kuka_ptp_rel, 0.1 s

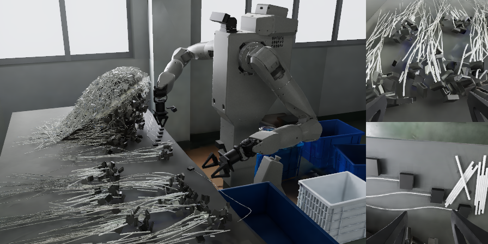R joints -51 -73 82 120 42 40 65, 387 -293 100, -1 0 -100, -6 100 0, 50. L joints -38 12 28 -123 19 23 16, 392 450 146, 93 2 -38, 1 -100 -2, 89. Camera 968 1699 872, -32 -88 -34, -94 34 0

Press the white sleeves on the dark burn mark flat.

R: PTP_REL {A1 0.03, A2 -0.01, A3 0.02, A4 -0.03, A5 0.07, A6 0.05, A7 -0.07}
R: GRIP(49.8)
